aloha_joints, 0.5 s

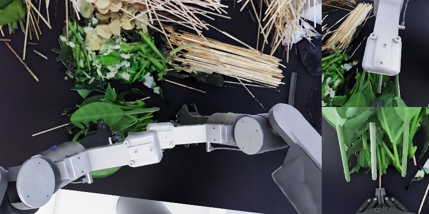R joints 11 6 -49 -60 -47 17 54, 257 16 9, -5 26 -96, 98 22 1, 1. L joints 30 14 2 -91 33 2 -51, 213 149 71, 25 -52 -82, -90 -43 0, 0. Camera 264 237 715, 3 -25 -97, 19 -95 25
[0.522, 0.250, 0.031, -1.581, 0.571, 0.028, -0.887, 0.00, 0.186, 0.108, -0.859, -1.046, -0.823, 0.297, 0.944, 0.01]

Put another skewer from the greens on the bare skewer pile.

[0.522, 0.250, 0.032, -1.578, 0.573, 0.029, -0.887, 0.00, 0.166, 0.158, -0.851, -1.108, -0.830, 0.313, 0.948, 0.00]
